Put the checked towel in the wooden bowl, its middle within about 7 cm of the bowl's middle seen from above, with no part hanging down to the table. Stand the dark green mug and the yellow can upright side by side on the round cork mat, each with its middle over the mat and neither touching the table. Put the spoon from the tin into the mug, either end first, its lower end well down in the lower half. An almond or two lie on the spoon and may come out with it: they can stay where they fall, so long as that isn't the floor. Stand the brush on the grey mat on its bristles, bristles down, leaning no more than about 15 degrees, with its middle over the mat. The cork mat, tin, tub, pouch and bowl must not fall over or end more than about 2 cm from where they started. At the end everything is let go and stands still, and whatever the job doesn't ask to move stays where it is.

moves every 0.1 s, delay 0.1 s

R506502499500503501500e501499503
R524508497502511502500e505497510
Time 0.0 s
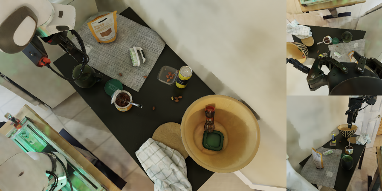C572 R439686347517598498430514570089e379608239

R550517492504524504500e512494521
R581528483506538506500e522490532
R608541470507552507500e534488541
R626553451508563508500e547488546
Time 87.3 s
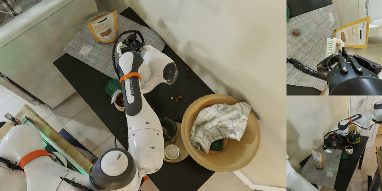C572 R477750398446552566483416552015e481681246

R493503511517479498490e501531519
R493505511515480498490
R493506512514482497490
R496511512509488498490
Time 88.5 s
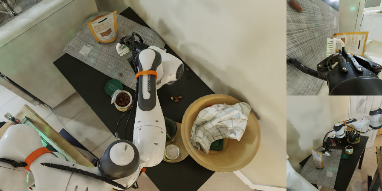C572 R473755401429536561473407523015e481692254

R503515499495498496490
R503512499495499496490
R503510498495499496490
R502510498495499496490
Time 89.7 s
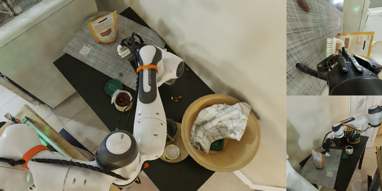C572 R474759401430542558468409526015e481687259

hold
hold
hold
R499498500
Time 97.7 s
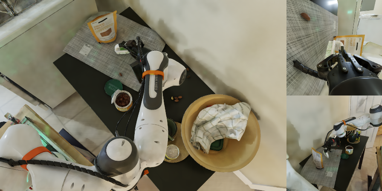C572 R473755396426532560475405520015e482686254

R502514502498501498490e500489510
R502513502498501498490e500488510
R501511502498501498490
R502508501498501497490
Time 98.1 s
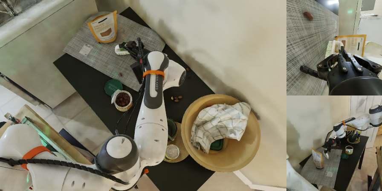C572 R473757396426531560476405520015e482686255

R502506500497501497490
R502505499497501497490
R502505499497501497490
R501505499497501497490
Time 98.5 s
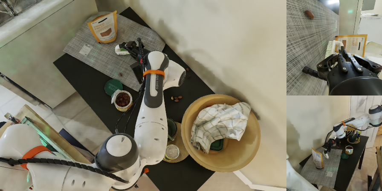C572 R474758397427532561476405520015e482686256

R500503499498500498490
R498502498
R498501498
R498501498
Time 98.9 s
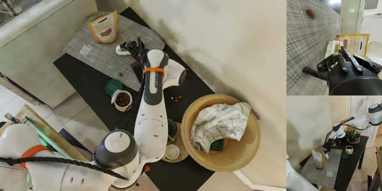C572 R474759397428535560474406522015e481684257

R498500498
R498500499
hold
hold
R500499499500500500534
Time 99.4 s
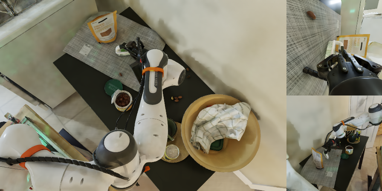C572 R474759397428535560474406522015e481683257

R500499499500500500534
R500499500500500500533
R501499500500500500523
R501499501500500500514
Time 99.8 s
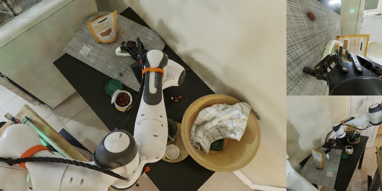C572 R474759396428534560474406522039e481683257

hold
hold
hold
hold
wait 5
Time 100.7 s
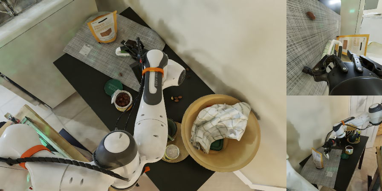C572 R474759396428535560473406522048e482683257

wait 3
R503500489
R505500478
R506499469
R504498464
R500496464
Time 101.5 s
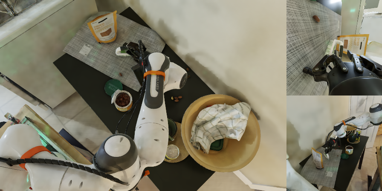C572 R477759391429535561474406523048e481683253

R497496472
R494494477
R493493481501497499500
R493493483501497499500
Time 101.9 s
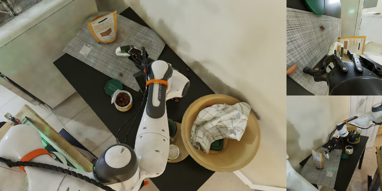C572 R479759386429534562475406523048e481682247

R494493483500497499500e498484491
R495493483500497499500e498484492
R495493483500497499500
R495492483500497499500
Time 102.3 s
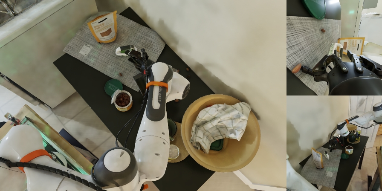C572 R479758383429534562475406523048e481681245

R494493485501497500500
R494494488
R493495491
R493495493
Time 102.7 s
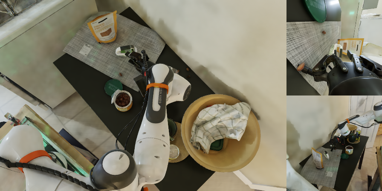C572 R479757380429535561474406523048e481679243

R493495493
R493495494
R495496494
R497498495
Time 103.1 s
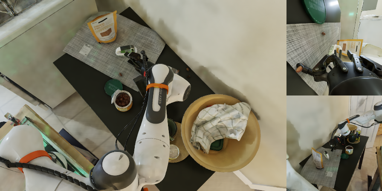C572 R478756380428534561474406522048e481678243

R499500497
R500502498
R500502499
R500502500
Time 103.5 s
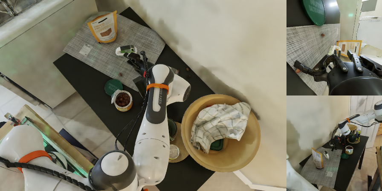C572 R478755379428534560474406522048e480677243

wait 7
R500485502
R500470502
R501456501
R500448498
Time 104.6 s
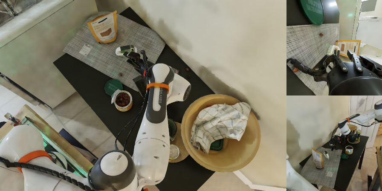C572 R478751380428533561474406520048e480675242

R500460495
R499476493
R499489494
R499495495
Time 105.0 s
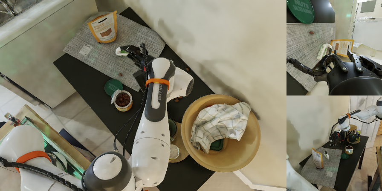C572 R478742380428534560472406520048e479670241

R499496497
R500496497
R501496498
R501496499
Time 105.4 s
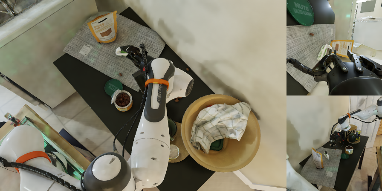C572 R478742379428534560473406522048e479669241

R501497500
R500498501
hold
hold
